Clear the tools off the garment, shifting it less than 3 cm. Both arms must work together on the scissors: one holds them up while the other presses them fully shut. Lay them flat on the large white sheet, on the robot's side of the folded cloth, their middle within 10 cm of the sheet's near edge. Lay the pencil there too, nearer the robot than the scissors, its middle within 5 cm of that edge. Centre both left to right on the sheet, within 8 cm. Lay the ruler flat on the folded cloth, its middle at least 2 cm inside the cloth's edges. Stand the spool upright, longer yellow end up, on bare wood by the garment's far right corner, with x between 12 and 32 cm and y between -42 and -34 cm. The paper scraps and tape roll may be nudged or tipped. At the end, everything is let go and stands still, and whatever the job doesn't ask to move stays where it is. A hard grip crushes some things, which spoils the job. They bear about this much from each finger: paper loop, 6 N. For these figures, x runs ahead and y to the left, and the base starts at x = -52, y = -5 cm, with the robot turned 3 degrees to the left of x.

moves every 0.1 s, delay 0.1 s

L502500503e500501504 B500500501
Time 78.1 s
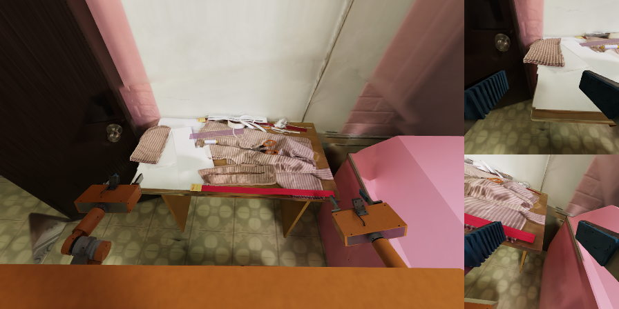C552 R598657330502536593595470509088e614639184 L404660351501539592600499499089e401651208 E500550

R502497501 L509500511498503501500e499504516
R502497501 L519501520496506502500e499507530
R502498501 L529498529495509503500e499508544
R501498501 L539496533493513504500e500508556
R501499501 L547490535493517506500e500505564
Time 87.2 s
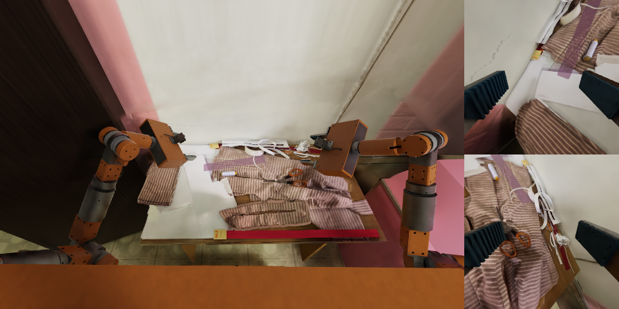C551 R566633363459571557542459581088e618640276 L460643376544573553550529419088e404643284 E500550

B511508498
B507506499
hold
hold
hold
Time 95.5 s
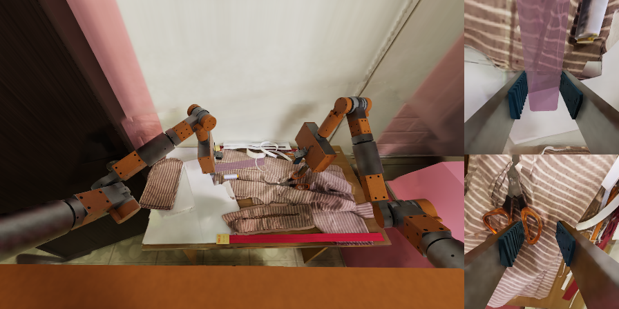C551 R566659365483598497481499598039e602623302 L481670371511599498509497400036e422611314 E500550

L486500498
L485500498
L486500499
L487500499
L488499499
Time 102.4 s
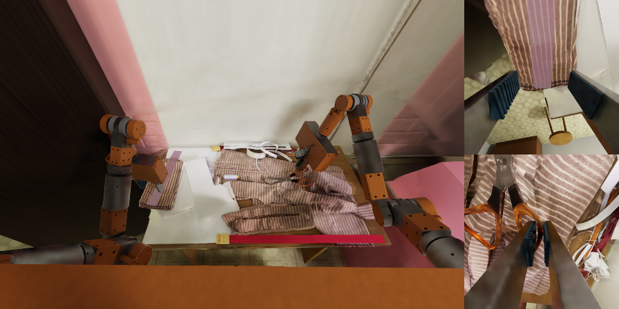C551 R566657363483599496481501598009e602622303 L430655341504600499597496478060e427636286 E500550

R500495501
R500495500
R499495500
R500496501
R500497501
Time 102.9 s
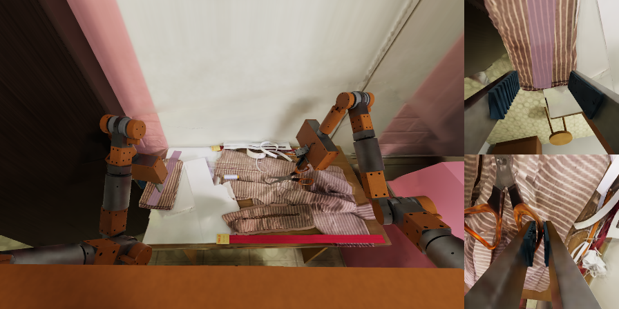C551 R566655363483599496481501598009e602621303 L430655341504600499597496478060e427636286 E500550

hold
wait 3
L502499503501501500500e500500501
L508499511504503500500e499499502
L518498522507506499500e499498504
L528496530510509498500e499496507
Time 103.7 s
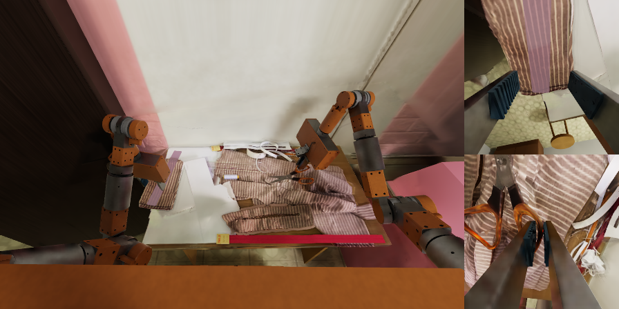C551 R566654363483599496481501598009e602621304 L433655344504600503597497474060e427635286 E500550

L538494537512512497500e499495509
L549492540514514497500e498494510
L559490541515516496500e498493511
L568488537516517494500e498492512
L577487531516518493500e498492512
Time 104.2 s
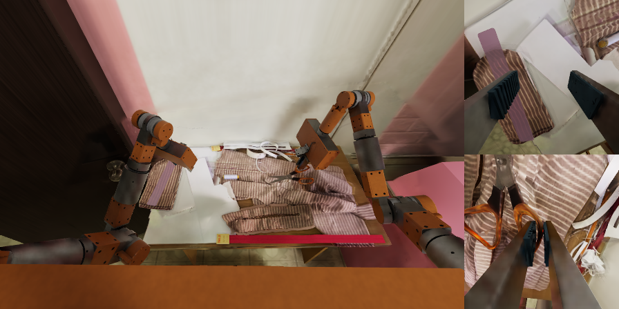C551 R566654363483599496481501598009e602621304 L460651364516595526587499451060e426633291 E500550

L583488523515519492500e499491513
L586488513514519491500e499490513
L585490503512519491500e499490513
L583492494510519491500e499490513
L579495486509518490500e499490512
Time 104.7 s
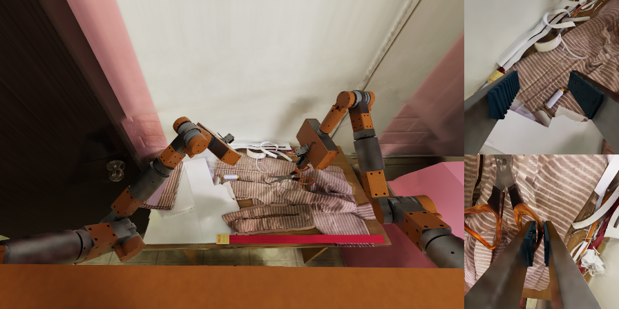C551 R566654363483599496481501598009e602621304 L506645372544581539564502424060e426628298 E500550

L572498479507516490500e499491511
L563502475505515492500e500491510
L554503474504513493500e501491509
L544504474503511493500e500493508
L535505476501510494500e499494507
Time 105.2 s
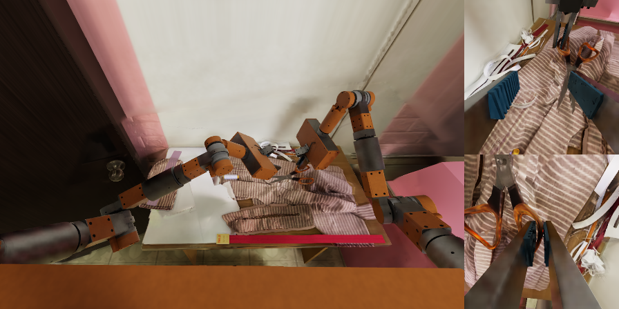C551 R566654363483599496481501598009e602621304 L541644360568566532541501409060e426624303 E500550

L526505480501507496500e500494506
L518503486501505497500e500496504
L510503491500503498500e500498502
L503501497e500499501
hold
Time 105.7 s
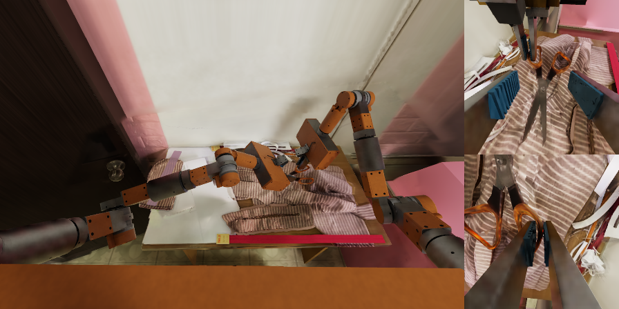C551 R566654363483599496481501598009e602621304 L551646351575561525532500405060e425622305 E500550

hold
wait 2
L503506501500500500490
L506511503500501500490
L506512503500501500495e515511484
L506511503e519515479
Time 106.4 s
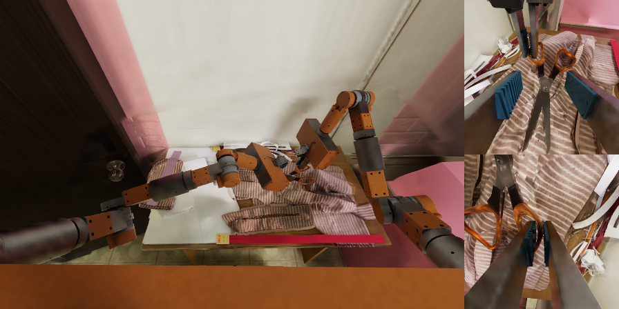C551 R566654363483599496481501598009e602621304 L552649353575561525531500405052e427622304 E500550

L507513501
L507513502
L505508501e515508485
L504506501e518510481
L506507500
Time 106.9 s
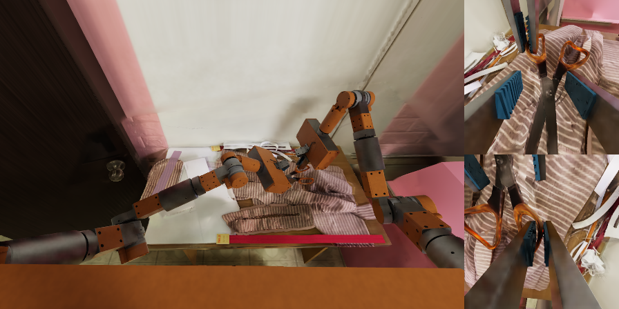C551 R566654363483599496481501598009e602621304 L555654354575562525531500405052e434627297 E500550

L504504500
L502502500e512505488
L501501500500500500460e511505488
L501500499500500500460
L500500500500500500460
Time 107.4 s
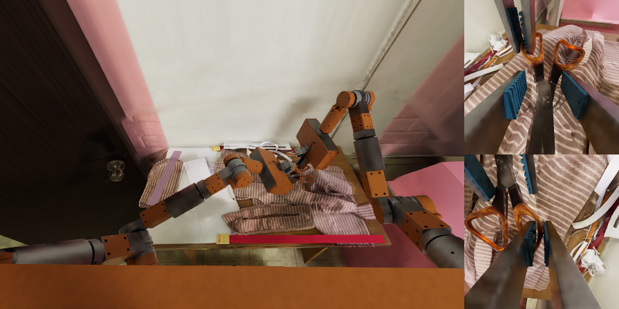C551 R566654363483599496481501598009e602621304 L557656354575561524531500405035e439629291 E500550

L500499500500500500471
L500500500500500500477
L500500500500500500477
L500500500500500500477
L500500500500500500514
L500500500500500500513
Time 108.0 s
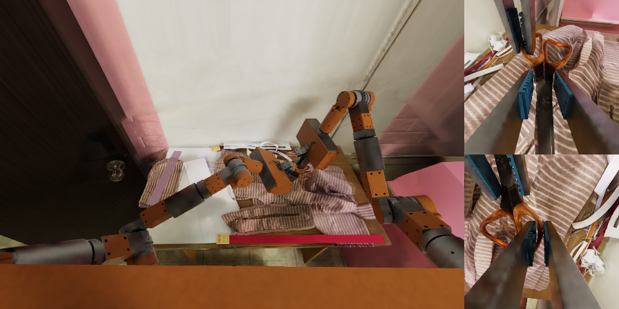C551 R566654363483599496481501598009e602621304 L557656354575561524531500405026e439629291 E500550

L500500500500500500509
hold
hold
hold
L497495499500500500508
L493490498500500500508
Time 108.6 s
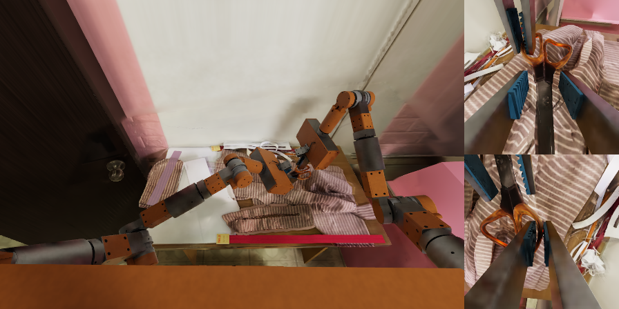C551 R566654363483599496481501598009e602621304 L557655354575561524531500405039e439629291 E500550

L492488498
L492488498e503504492
L495493499e507505490
L497493497500500499508
L494490497500500500508
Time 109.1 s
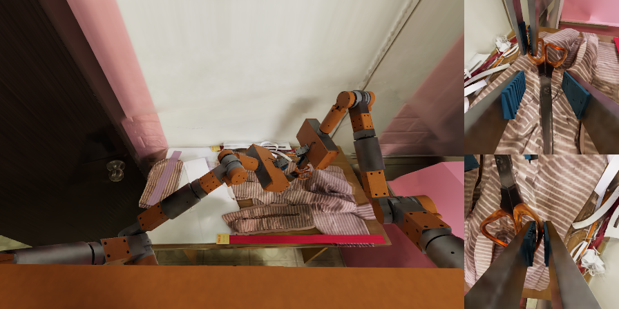C551 R566654363483599496481501598009e602621304 L553650353575561524531500405047e439631289 E500550

L492489498
L492488498
L495493498e503502496
L499498500e505502495
hold
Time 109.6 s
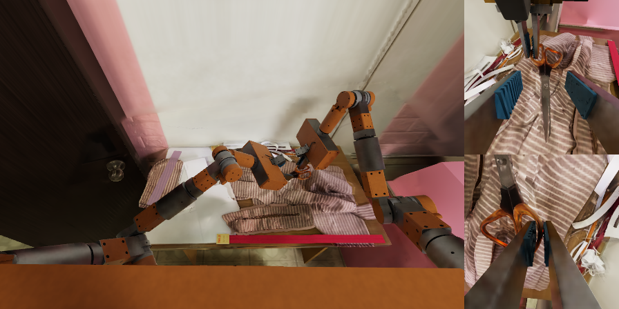C551 R566654363483599496481501598009e602621304 L550646352575562525531500405052e438631289 E500550

hold
hold
L494499502e498501499
L478496510499498500500e495504497
L457493519498495501500e491507494
L435492525497492501500e486510491
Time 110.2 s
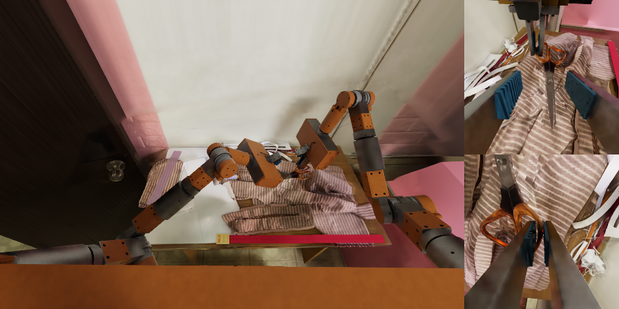C551 R566654363483599496481501598009e602621304 L543644355574562525533499406052e437633287 E500550

L416491526497490501500e483512488
L401494523497489503500e481513486
L391497515497489504500e480512485
L387499505498489504500e480512483
L390501495499489505500e482512482
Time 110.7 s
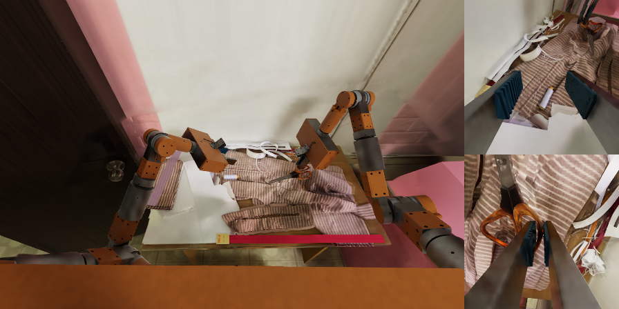C551 R566654363483599496481501598009e602621304 L493642366565568535550497413052e428639281 E500550

L399502487498490505500e484510484
L416502482498491505500e486507486
L438502483499493504500e489506489
L464502488500496502500e494504492
L486500495e498501497
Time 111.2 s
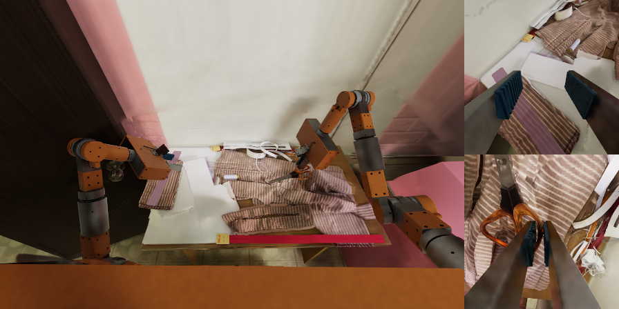C551 R566654363483599496481501598009e602621304 L449643359553574542562500422052e420643274 E500550

L498500499
hold
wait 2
R491500500e497499501
R468502499499499501492e487498504
R438504495499498502492e473496507
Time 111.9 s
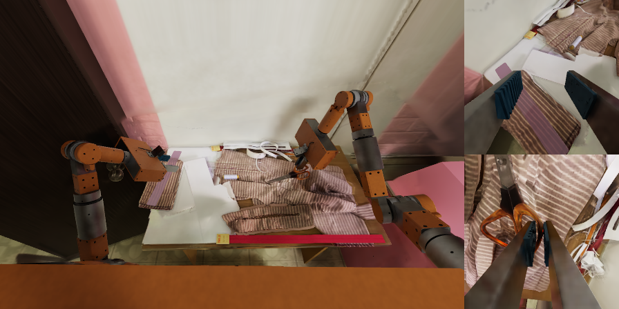C551 R563654363483598496481501598009e600620304 L448643358552574542563500422052e420643273 E500550

R412504488498498503492e462493509
R395504478497498502492e453489510
R388504468497498501492e447486509
R389504458497499500492e444484506
R397505451497501499492e445482503
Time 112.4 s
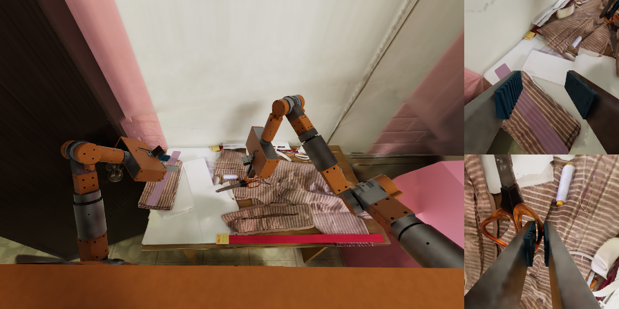C551 R512657353479597491479505598009e578615309 L447643358552574543563500422052e420643273 E500550

R410506449497502498492e448480501
R426507450498502496492e453481498
R443507457499502496492e460483497
R460506467500502497492e471487496
R477504481e483492497
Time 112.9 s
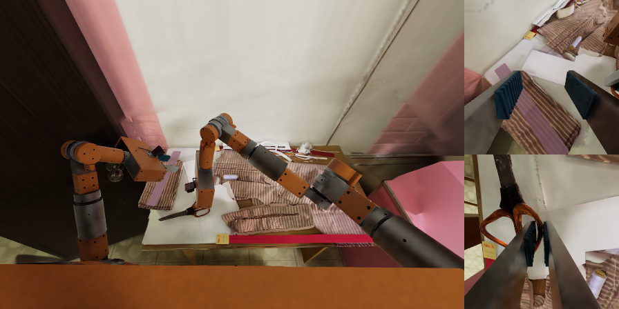C551 R472660328483598487484510598009e555607309 L447643358552574543563500422052e420643273 E500550

R492501493e494497499
hold
hold
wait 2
R501506500500502500492
R501512499
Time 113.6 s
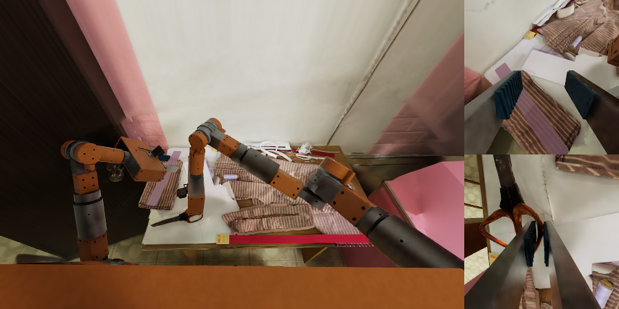C551 R468661326484598488486509599009e551606308 L447643358552574543563500422052e420643273 E500550

R501514499500502500492
R502514499e496517484
R502513499499502500492e495518483
R499509495
R499506498
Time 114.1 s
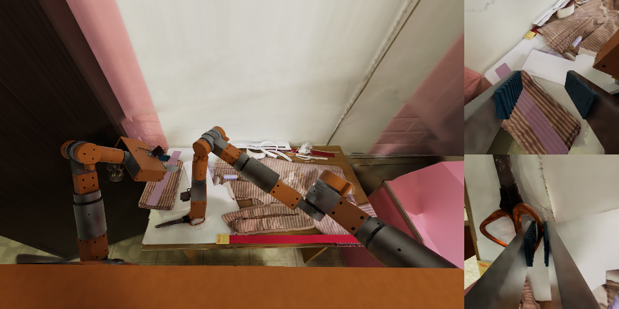C551 R469668325484598488489510599009e551611303 L447643358552574543563500422052e420643273 E500550

R500504500
R501503500e497505493
R500501500500499500514e497505493
R498500498500500500507
hold
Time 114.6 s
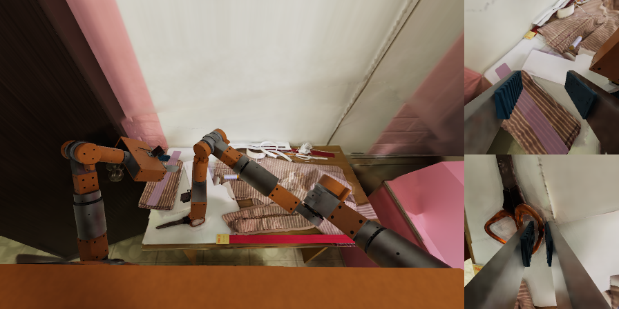C551 R469669326484598489489510599016e550613301 L447643358552574543563500422052e420643273 E500550

hold
hold
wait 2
R500494500
R501488500
R500490500
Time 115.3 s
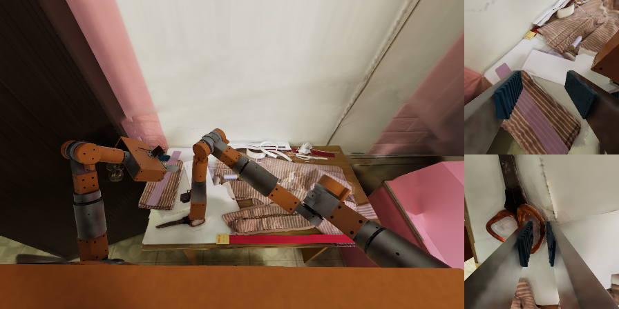C551 R469668325484598489490510599016e550613301 L447643358552574543563500422052e420643273 E500550

R499490500500500501532
R500487500500500500532
R500486500500500500523
R500486501500500500510e494499497
R499487500e493500495
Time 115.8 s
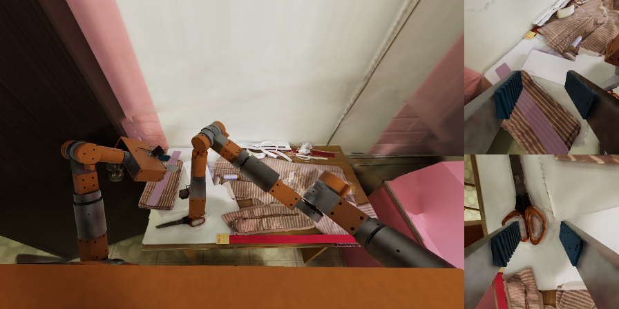C551 R469662326484598489490510599048e549611302 L447643358552574543563500422052e420643273 E500550

R498493499
hold
hold
hold
R500499503501499501500e501501500
R502495513503499503500e504503499
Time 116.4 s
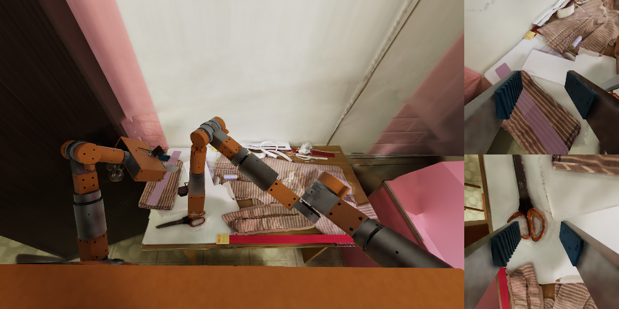C551 R469659326484598489489509599048e548611302 L447643358552574543563500422052e420643273 E500550

R506491527506499506500e507506499
R513487541508498507500e511509499
R522485553511499508500e513510498
R534483563513501507500e517512498
R551485570514503505500e519513497
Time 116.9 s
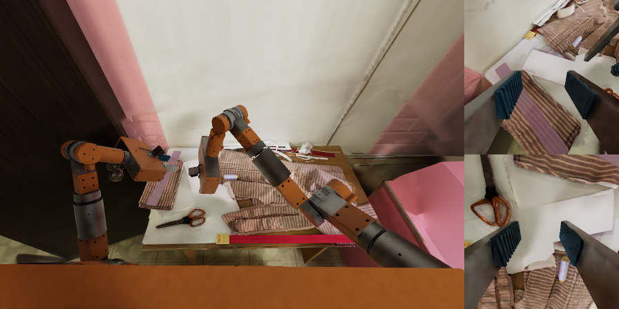C551 R476652346473596504486492599048e553615301 L447643358552574543563500422052e420643273 E500550

R567486573515505503500e520514496
R583491570515507499500e522514496
R597495564513508496500e522513496
R607500553511509494500e521512495
R608504540509510492500e520512494
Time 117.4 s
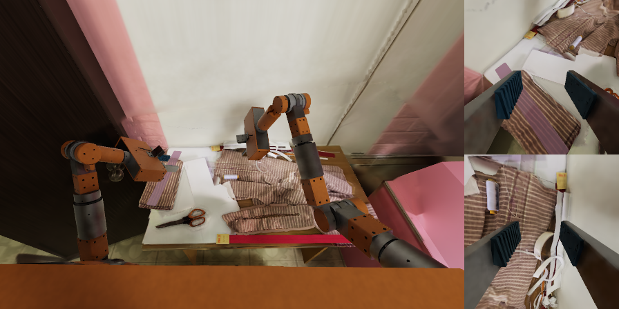C551 R519647383476592532494465594048e563621299 L447643358552574543563500422052e420643273 E500550

R603507526506509491500e519510495
R590507515503508492500e516507496
R569506507501507493500e512505497
R539504502501504496500e507503498
R514501500e502502499
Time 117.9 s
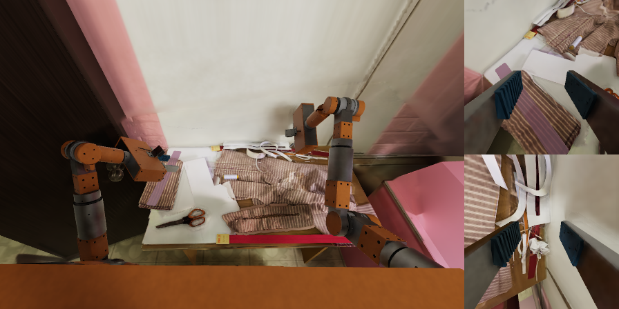C551 R565650393495591542502458591048e571625297 L447643358552574543563500422052e420643273 E500550

R503501500
hold
hold
hold
R502505499499500499472
R504511499498501499472
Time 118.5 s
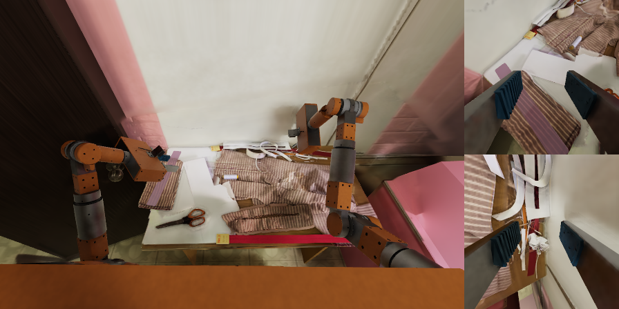C551 R566650393496590542502458591044e572626296 L447643358552574543563500422052e420643273 E500550

R504513499498501499481
R504511499498501499493
R503510499498501499487
R503509499499501499489
R503508499499501500494
